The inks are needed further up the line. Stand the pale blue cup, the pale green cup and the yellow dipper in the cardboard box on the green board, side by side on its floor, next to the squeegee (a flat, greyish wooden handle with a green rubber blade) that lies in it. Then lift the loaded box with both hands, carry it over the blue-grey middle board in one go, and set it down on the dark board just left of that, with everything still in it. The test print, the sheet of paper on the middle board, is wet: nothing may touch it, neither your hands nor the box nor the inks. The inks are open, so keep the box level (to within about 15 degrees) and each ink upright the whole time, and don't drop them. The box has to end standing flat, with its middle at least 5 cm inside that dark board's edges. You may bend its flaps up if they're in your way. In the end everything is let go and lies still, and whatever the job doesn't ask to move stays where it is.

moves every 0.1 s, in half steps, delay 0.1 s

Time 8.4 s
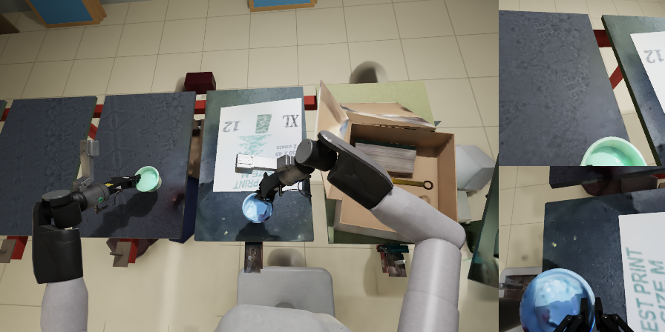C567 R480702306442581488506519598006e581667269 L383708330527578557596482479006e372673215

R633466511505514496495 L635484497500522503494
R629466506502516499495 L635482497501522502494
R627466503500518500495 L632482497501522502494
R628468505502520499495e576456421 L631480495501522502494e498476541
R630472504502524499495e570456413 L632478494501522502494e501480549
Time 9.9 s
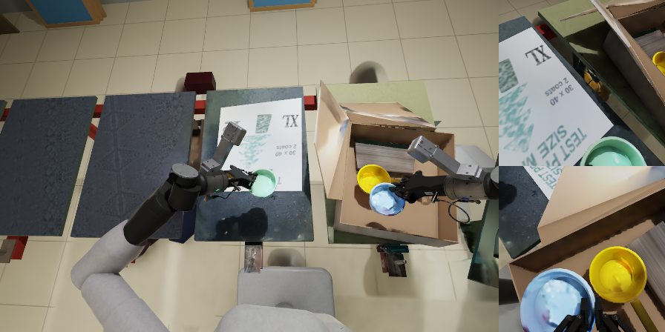C567 R573695307447581525562517577006e621648212 L481693321551578535573482434006e385668255

R610558491496522498495 L584480475503514500494
R581546492497516500495 L545490487500508500494
R558534494497512500495 L519498496e500466510
R529520496499506498495 Le491468502
R513510498 L495500506
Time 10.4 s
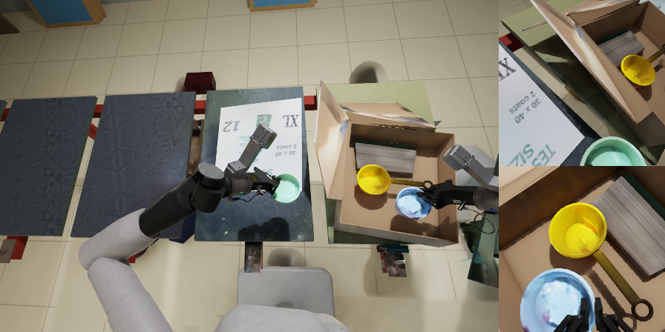C567 R593704305451581531571517568006e621646205 L495690316554578531567482428006e391663264

R506506498
R503504498
R503504498
R503504498
R502504499
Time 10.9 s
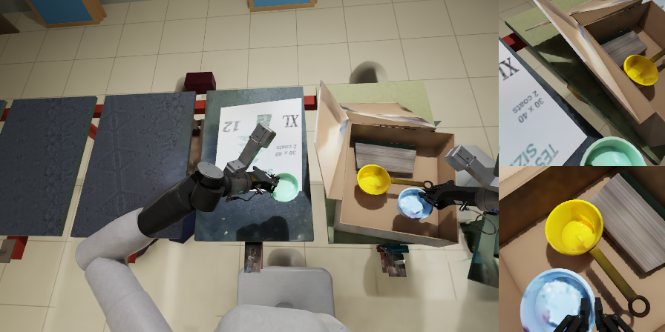C567 R594705305451581532572517567006e621646204 L495690317554578531568482428006e391661264

hold
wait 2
R506512498 L528498494
R512522496 L553498488
R516534495 L589496476500506500494
R516540495 L608496475501508502494e576478559
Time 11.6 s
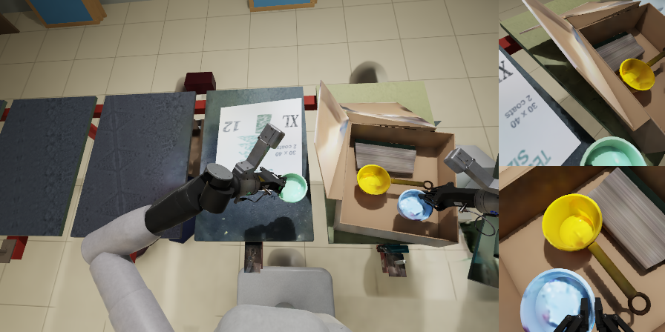C567 R595708305451582531572517567006e621646204 L502690316553578532568482429006e396660268

R509544496 L625494470500510500494e592476561
R503542498 L626494472501508502494
R500534500 L627496470500508500494
R500530500 L628496468500508500494
R500522500 L617496473500506500494
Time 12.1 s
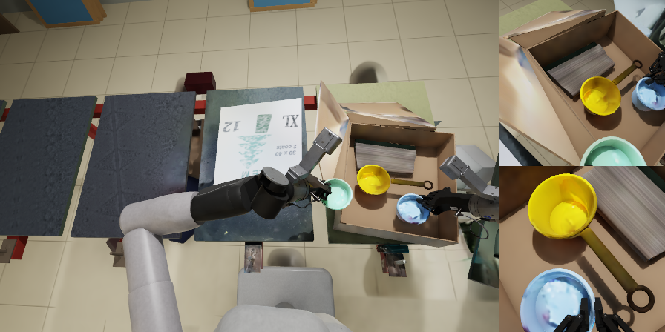C567 R597717304452582532572517567006e621647205 L532689309555578529564482425006e418656281

R499520498 L607496476500506500494
R498514501 L577496483
R498512501 L555498487501504502494
R498506501 L528498494
L510500497
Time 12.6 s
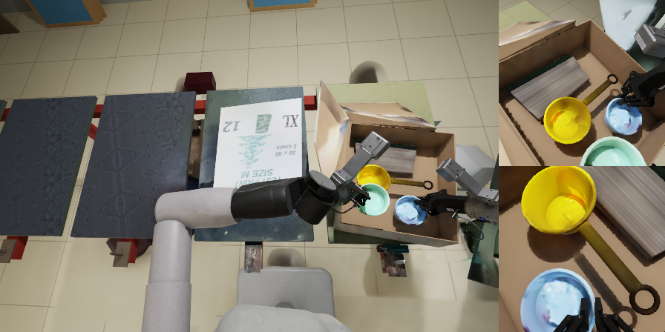C567 R597721304452582531572517567006e621647206 L552688305556578527561483423006e438654284

hold
hold
hold
R500500503500500500523 L508516497
R498500501500500500523 L515532494
R502474503500500500518 L524552489
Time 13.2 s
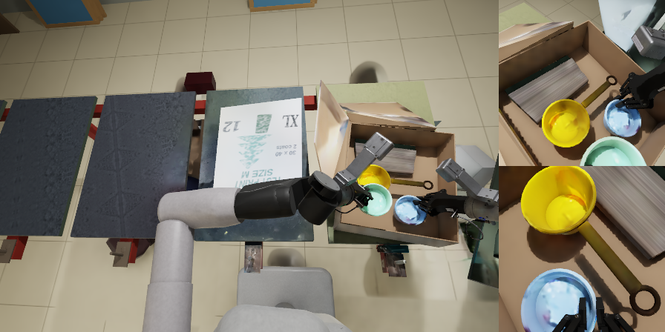C567 R597722304452582531572517567017e621647205 L554689305556578527561484422006e440655284

R509446506 L529562489
R519410509509500496500 L533574488
R525390507518500491500 L535580487
R545400514528498484500 L529578486
R565418521533498481500 L523572488
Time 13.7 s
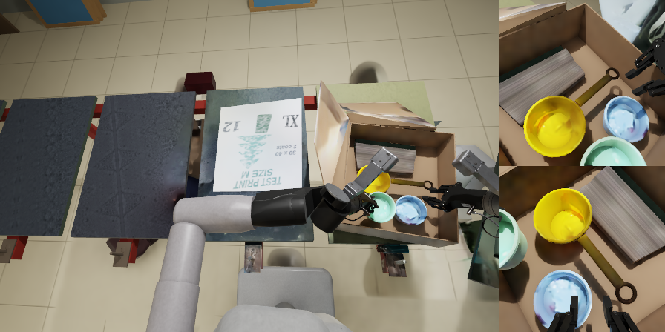C567 R601705305455581537572509569027e621645202 L561705303556578527561484422006e445663283

R583448531536500481500 L512562493
R593470538537502480500 L505556496
R595490537533502481500 L500544497
R593496538531500482500 L499534496
R578500532524502485500 L500524497
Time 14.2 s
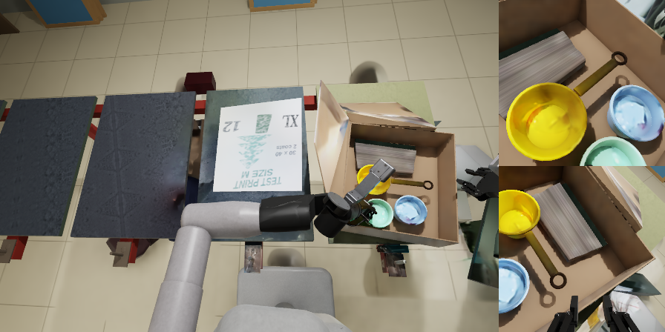C567 R621695314467572561570475567027e620644196 L564718302556578527560483422006e447669281

R559504523519502489500 L500520500
R531504512510500493500 L500510500
R513506500 L500504497
hold
hold
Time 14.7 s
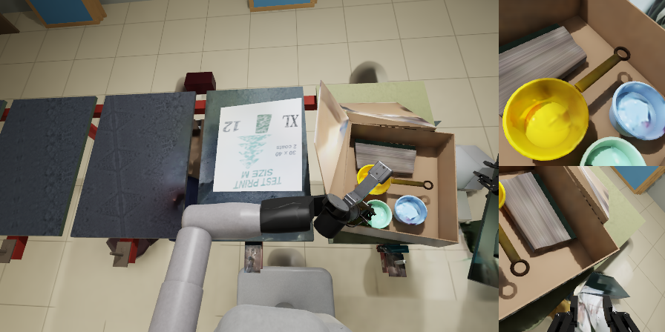C567 R631695318472567569568463563027e620644197 L564721303556578527560483422006e447670281

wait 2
R502510499505494494472 L499502498500500500522
R506518498510490487472 L499502498500500500522
R512534493515486479484 L494472499500500500518
R513542490518482474500 L490442503503500500500
R506548491519480471500 L491414504520504500500
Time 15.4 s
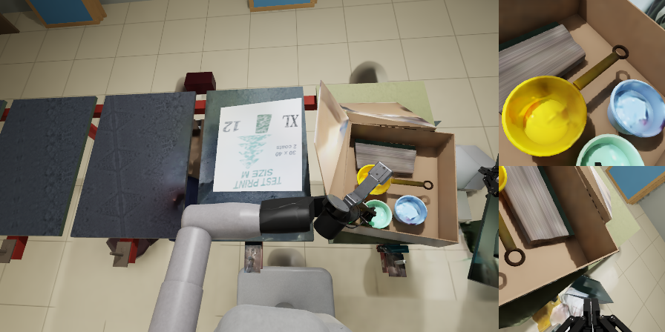C567 R633698319474563573557449564000e620644197 L563719302556579526561483422027e446669281

R502550493520480470500 L494406502536506501500
R494550495521478472500 L467418502541508502500
R488554494520478473500 L436432510542510503500
R482552499518480474500 L396458524535506504500
R476550501517482475500 L377474529530506503500e376504487
